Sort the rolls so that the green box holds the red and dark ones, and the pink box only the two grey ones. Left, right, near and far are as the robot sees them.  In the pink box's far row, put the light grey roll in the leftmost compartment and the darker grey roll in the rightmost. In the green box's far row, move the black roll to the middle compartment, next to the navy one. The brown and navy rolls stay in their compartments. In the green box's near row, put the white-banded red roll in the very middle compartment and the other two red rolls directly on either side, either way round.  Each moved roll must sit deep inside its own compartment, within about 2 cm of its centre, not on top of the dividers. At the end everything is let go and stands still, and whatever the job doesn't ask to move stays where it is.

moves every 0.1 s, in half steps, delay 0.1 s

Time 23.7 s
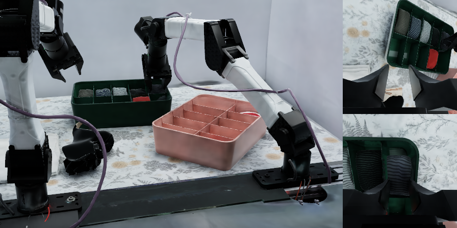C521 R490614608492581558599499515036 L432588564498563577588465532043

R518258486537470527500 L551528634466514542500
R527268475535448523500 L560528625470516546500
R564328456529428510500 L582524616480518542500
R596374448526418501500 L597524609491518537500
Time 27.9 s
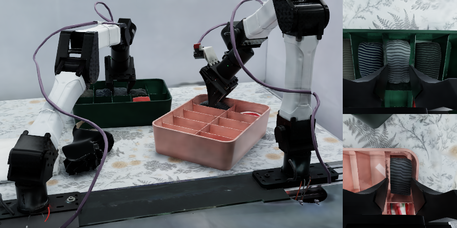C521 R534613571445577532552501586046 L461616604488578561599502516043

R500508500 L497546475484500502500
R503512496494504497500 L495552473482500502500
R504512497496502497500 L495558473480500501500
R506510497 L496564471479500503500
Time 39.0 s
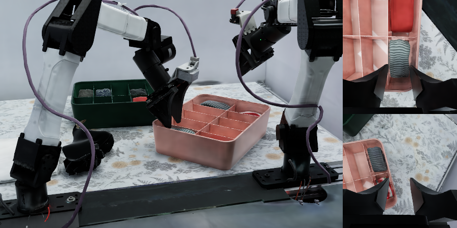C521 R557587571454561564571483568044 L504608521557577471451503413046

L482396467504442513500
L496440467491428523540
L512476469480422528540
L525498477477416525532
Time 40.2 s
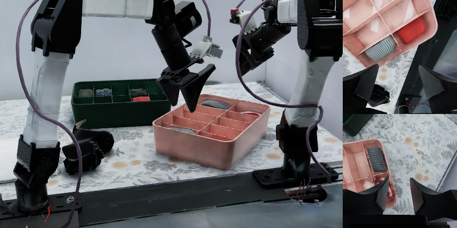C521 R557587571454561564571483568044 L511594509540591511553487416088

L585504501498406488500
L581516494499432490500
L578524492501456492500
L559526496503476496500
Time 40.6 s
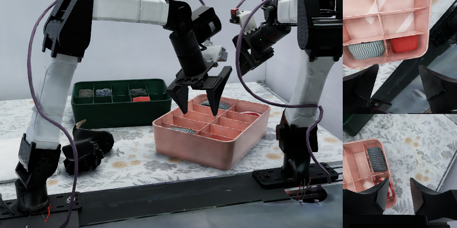C521 R557587571454561564571483568044 L521597505534592521579484441088

L544522500504488497500
L533514506506494497500
L529510508508498497500
L529508506508500497500
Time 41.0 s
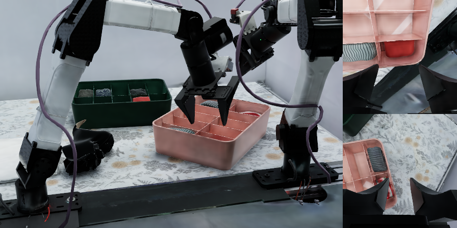C521 R557587571454561564571483568044 L525602504530593521584485447088

L530510504508500497500
L528504504508502497500
L526498505509500495500
L523492507509500495500
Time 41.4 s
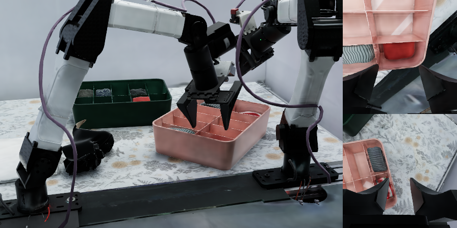C521 R557587571454561564571483568044 L527605503528594520584486447088

L519492507509500493500
L519492507509500495500
L518494504509502495500
L516494504507502495500
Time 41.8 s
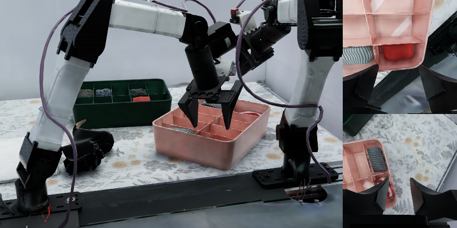C521 R557587571454561564571483568044 L528604504529593521584486447088

L514496504504500497500
L507496505
L503498504
hold
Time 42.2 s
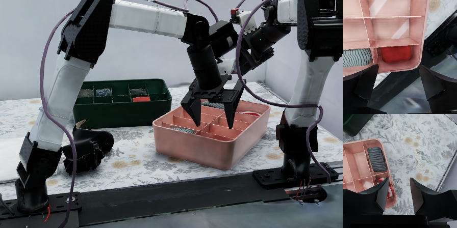C521 R557587571454561564571483568044 L529604504531592523583486447088

hold
hold
hold
hold
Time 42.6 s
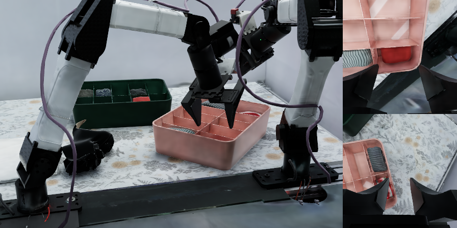C521 R557587571454561564571483568044 L530604504531592524584486447088

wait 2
L498508498
L501518496
L499528496497500504500
L497540494497502506500
L493552493495502509500
L493558491492502511500
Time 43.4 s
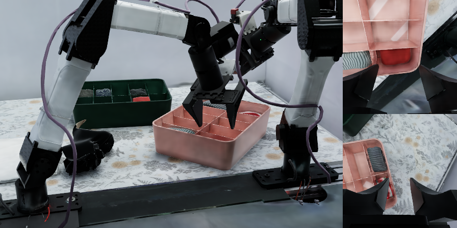C521 R557587571454561564571483568044 L531605505531592524584486447088

L493554493492502511500
L495550493494502511500
L495546493495502509500
L495542493495502509500
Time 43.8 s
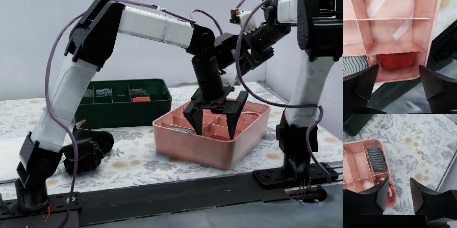C521 R557587571454561564571483568044 L530612505526594521584488447088

L495540495495502509500
L495540495495500509500
L495538495495500509500
L496534497495500507500
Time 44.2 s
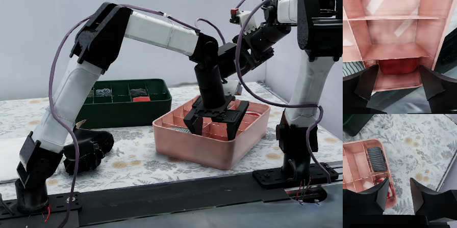C521 R557587571454561564571483568044 L530618504522596519585491448088

L498524498497502506500
L499516496
L499512496
L495518493496502503500
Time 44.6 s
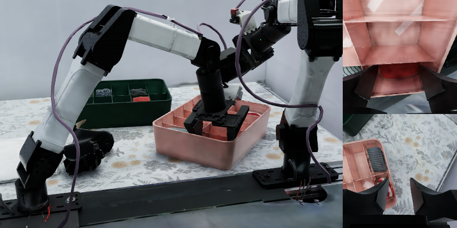C521 R557587571454561564571483568044 L530620505520596518585492448087

L493524493495502505500
L491530493495502507500
L487534490495502509500
L487536490492502511500
L487536490492502511500
L487536490492502511500
L485534488495502509500
L485534488495502509500
L485534488495502509495
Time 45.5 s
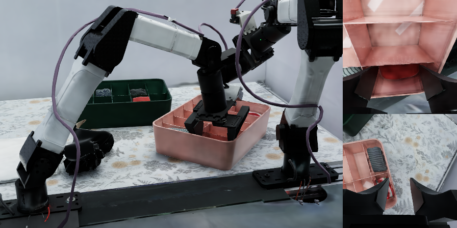C521 R557587571454561564571483568044 L530620505520596518585493448087

L485534488495502509495
L485532488495502509494
L483522488495502507494
L483520488495502507494
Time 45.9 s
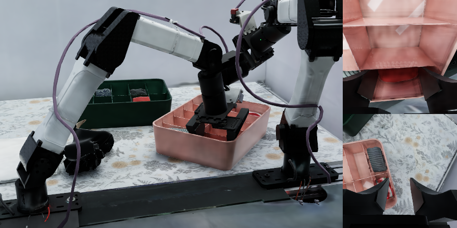C521 R557587571454561564571483568044 L530622505519596518585493448081

L500500500500500500494
L500500500500500500494
L500498500500500500494
L500498500500500500494
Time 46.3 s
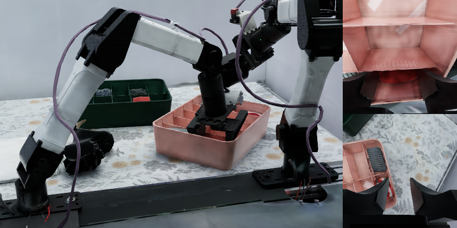C521 R557587571454561564571483568044 L530623505519597518585493448075

L500498500500500500494
L500498500500500500507
L498472502503500494500
L494446503505502491500
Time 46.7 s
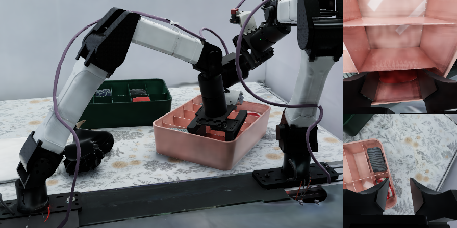C521 R557587571454561564571483568044 L530623505519597518585493448074

L490420503508502485500
L485396504511502479500
L481370504514502474500
L485348506516502468500
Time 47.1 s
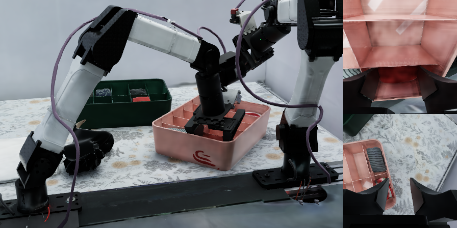C521 R557587571454561564571483568044 L528621504520596518585493448074

L484330502519500464500
L478326497519500462500
L458334495522514469500
L441342492523528475500
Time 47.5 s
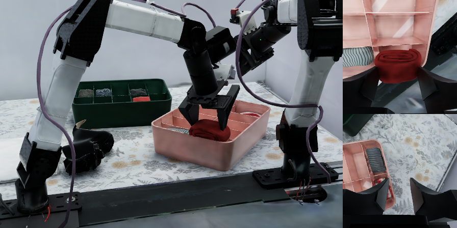C521 R557587571454561564571483568044 L526605502530592524583487446074

L422372540525542491500
L412400589528548504500
L402428636526552514500
L401442656528554518500
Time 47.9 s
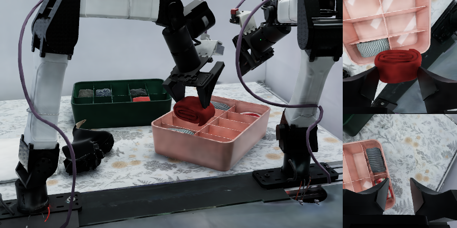C521 R557587571454561564571483568044 L514592508535590526574491433074

L397452652526560518500
L395458642524562519500
L386456630520564517500
L382450628521566513500
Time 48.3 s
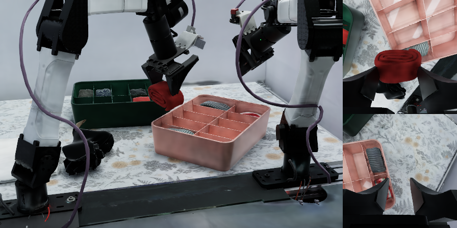C521 R557587571454561564571483568044 L497591533528592526558505419074

L374450619521566511500
L367452610521566509500
L360454599521562507500
L359454594522560505500
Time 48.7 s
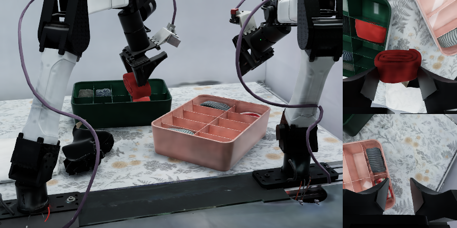C521 R557587571454561564571483568044 L475590553525594523536513408074

L370462584520548503500
L385468578518538500500
L426486557512526498500
L458498545507516495500
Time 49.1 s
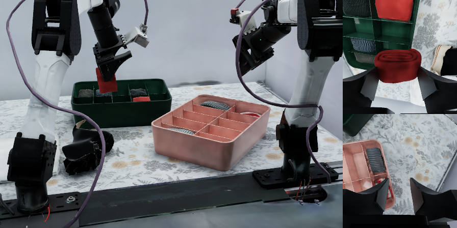C521 R557587571454561564571483568044 L453591567524594522519518404074

L489490525507512493500
L504472513509508489500
L507456507511506489500
L507448505514504488500
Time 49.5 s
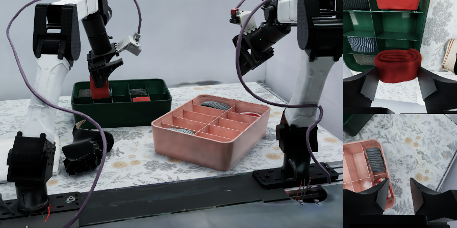C521 R557587571454561564571483568044 L449597571524595518515515402074

L507446505513504490500
L505448505513502490500
L505448505513502492500
L502456502511500493500
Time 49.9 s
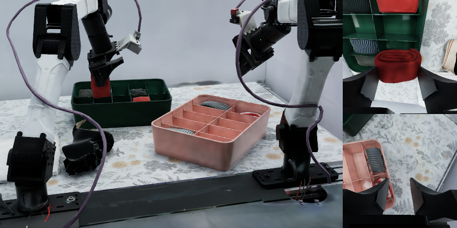C521 R557587571454561564571483568044 L450596571526595519513516402074

L498462500509500495500
L496470499506498497500
L496480499
L496494499
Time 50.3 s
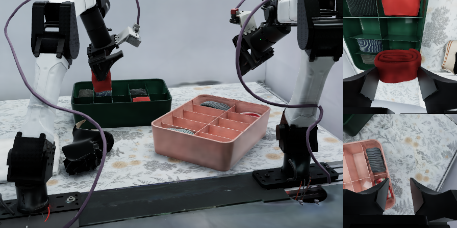C521 R557587571454561564571483568044 L450591572529593523514520403074

L498506500
L498510500
L500510500
L500510500
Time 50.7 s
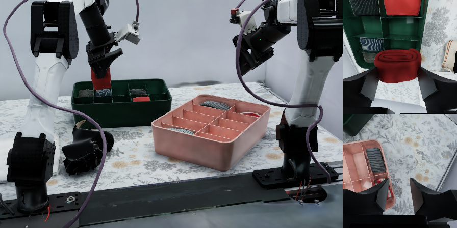C521 R557587571454561564571483568044 L450590571529593524514520403074

L500510500
L500510500
L500510500
L500508500
L500508500
L500508502
L500508502
L500506502
L500506502
L495520505496500501500
L493534509494500501500
L494556513490500503500
L493576519485500504500
L495582520485500504500
L496576518486500502500
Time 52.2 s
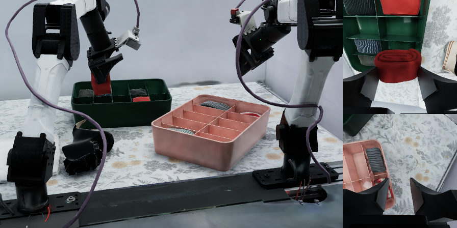C521 R557587571454561564571483568044 L450597572528594519514515402074

L496558518492500503500
L496546516494500501500
L496546516494500501500
L496550514492500503500
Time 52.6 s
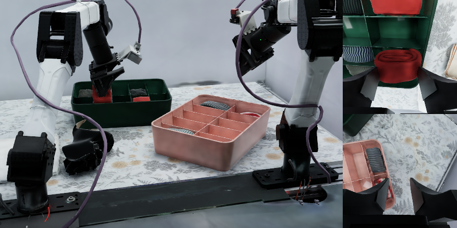C521 R557587571454561564571483568044 L450607573527595512514508401074

L496538514
L497534510494500501500
L496528503494500501500
L494524499494500501500
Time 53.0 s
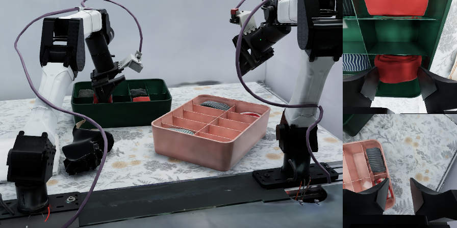C521 R557587571454561564571483568044 L450613574527596508514505401074

L494520499494500501500
L494520503494500501500
L495522505
L495522509
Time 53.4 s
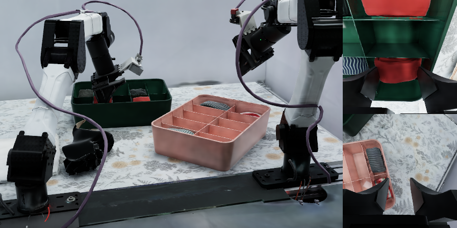C521 R557587571454561564571483568044 L450616575527596507514504401074

L494522503494500501500
L493520505
L494514503
L492510497
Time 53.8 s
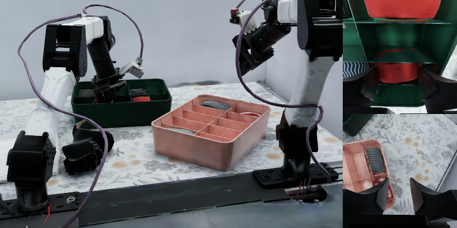C521 R557587571454561564571483568044 L450619577526596507514503401074

L493506495
L493502495496500501514
L495502495496500501509
L495502495496500501506
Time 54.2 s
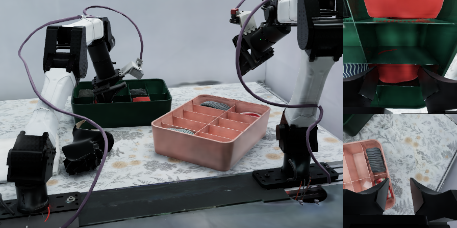C521 R557587571454561564571483568044 L450619577526596506514502401081

L495506495
L495508495
L497508496
L499508496
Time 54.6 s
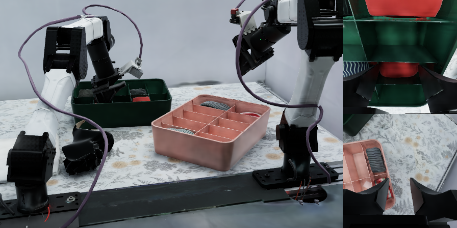C521 R557587571454561564571483568044 L449619577526596506515502401083

L500504498
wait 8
L500474500506502499500
L502450502510502499500
L500426500516502498505
L500402498521502497505
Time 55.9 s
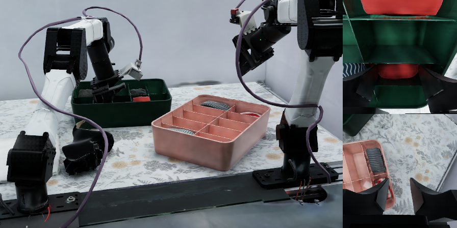C521 R557587571454561564571483568044 L449620576526597504515501401084

L499382494525500495500
L501370492527500495500
L496364497533480496500
L491360509537458497500
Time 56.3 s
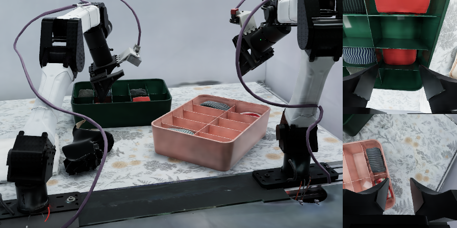C521 R557587571454561564571483568044 L449606576527595513515510402088

L497388524535438494460
L506412549538424491460
L518450563534418486466
L527476570529416482494
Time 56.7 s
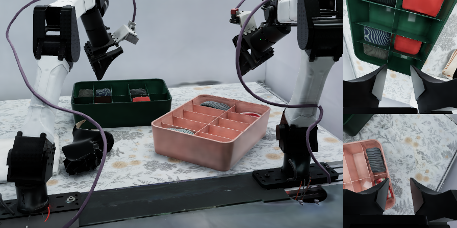C521 R557587571454561564571483568044 L447592577521592533538523411049

L535482573529416478500
L536482579534414472500
L537488586534414468500
L541492588537416464500
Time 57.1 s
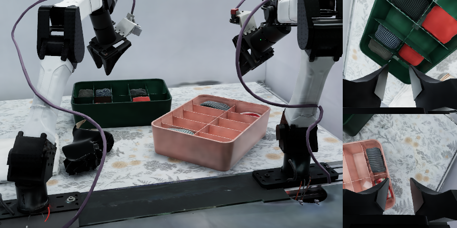C521 R557587571454561564571483568044 L452590584512587548569528433045

L543498588535418460500
L547494589538420459500
L549490589540422453500
L551482589545424451500
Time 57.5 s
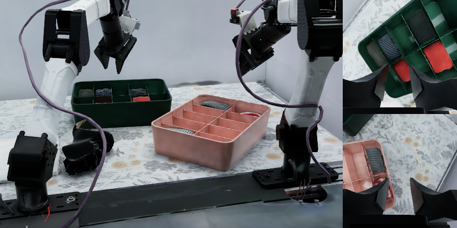C521 R557587571454561564571483568044 L457592592504580560591522465045

L555484588545428449500
L560492584543432449500
L560520568529452461500
L560538552519468474500
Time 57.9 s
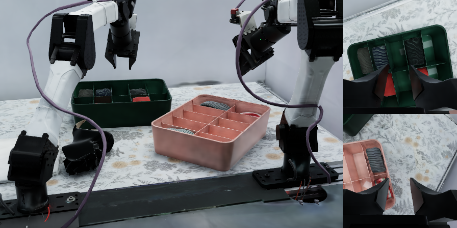C521 R557587571454561564571483568044 L465593601497570571600507497045

L547530538514482484500
L537514529513490490500
L529498528515492492500
L525492527517494494500
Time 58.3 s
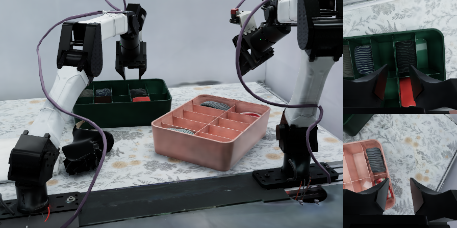C521 R557587571454561564571483568044 L471602603496571570600502504045

L523496527515496496500
L525504523513496496500
L521502523511496495500
L517496522513496496500
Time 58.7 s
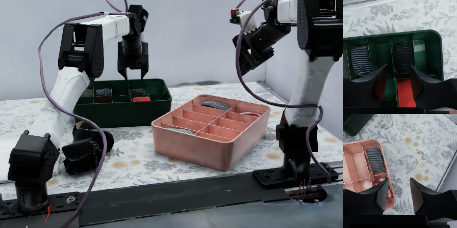C521 R557587571454561564571483568044 L473604604496571571600501505045

L513488522513496496500
L512484520513496496500
L512484520513496496500
L512484520513496496500
L510484517513496496500
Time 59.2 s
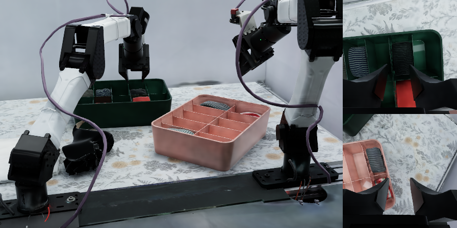C521 R557587571454561564571483568044 L473605605496570571600501505045

L510488515510498497500
L507492509506498499500
hold
L496504499
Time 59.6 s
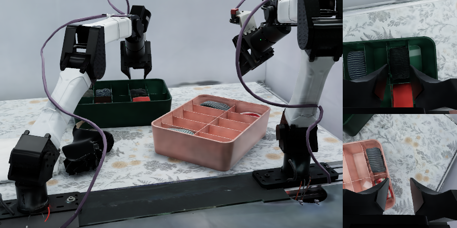C521 R557587571454561564571483568044 L475602607496567575600499506045

L496504497
L498504498
L498504498
L496504497
L496504497
L496504497
L498504498
L498504498
L498504498
L498504498
L498504498
L498504498
L498504498
L498504498
L501508496
L505510493
L507510491
